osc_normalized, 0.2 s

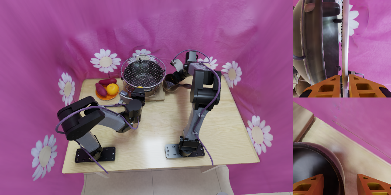R 457 -249 81, 51 22 -83, 53 -84 10, 33. L 295 -10 176, 99 -16 -4, 4 -1 100, 5. Camera -199 -13 848, 54 -4 -84, -5 -100 1

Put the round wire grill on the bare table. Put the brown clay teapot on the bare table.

[0.000, 0.000, 0.009, 0.002, -0.004, -0.003, 0.29, 0.000, 0.000, 0.000, 0.000, 0.000, 0.000, 1.00]
